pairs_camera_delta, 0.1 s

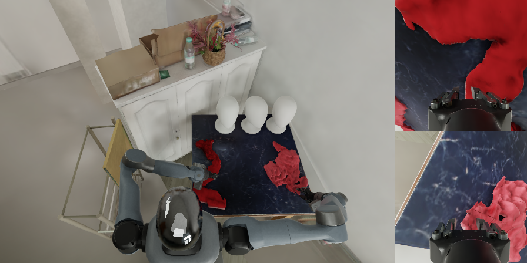R 655 397 1361, -14 11 98, -45 -89 4, 44. L 124 298 1433, 46 20 86, -84 -20 50, 26. Camera 1384, 2 -55 -83

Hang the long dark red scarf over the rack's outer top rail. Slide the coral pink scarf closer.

R: position x=-1 y=+1 z=+0 rotation rx=+0.0 ry=+0.0 rz=+0.0 grip=-4 | L: position x=-1 y=+1 z=+0 rotation rx=-0.1 ry=-0.2 rz=+0.1 grip=-4
